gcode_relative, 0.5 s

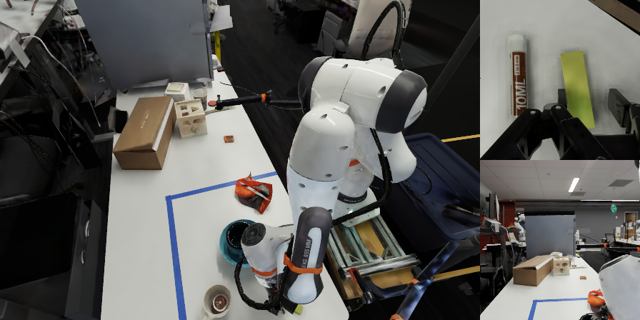R 295 286 19, -29 31 -91, 74 68 0, 45. Camera 469 434 899, -11 -66 -74, -99 17 0

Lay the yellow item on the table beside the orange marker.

G91 G1 X0.0 Y-0.4 Z0.3 A0.0 B0.0 C0.0 S45.3
